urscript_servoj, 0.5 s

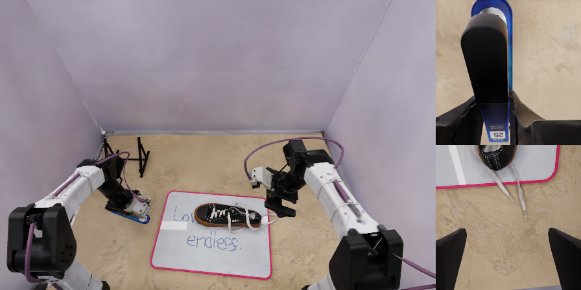R joints 7 92 81 -72 -21 -74, 293 -236 163, 5 36 -93, 99 -14 0, 89. L joints 1 99 72 -68 13 110, 296 301 87, -10 -23 -97, -95 32 2, 25. Camera -60 -42 876, 65 1 -76, 1 -100 -1
servoj([0.1282, 1.5971, 1.4054, -1.2543, -0.3640, -1.2830]) # right
rq_move(0) # right
servoj([0.0089, 1.7287, 1.2563, -1.1939, 0.2303, 1.9153]) # left
rq_move(182) # left

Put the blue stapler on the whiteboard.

servoj([-0.2312, 1.6356, 1.1472, -1.1525, 0.2426, 1.8746]) # left
rq_move(255) # left
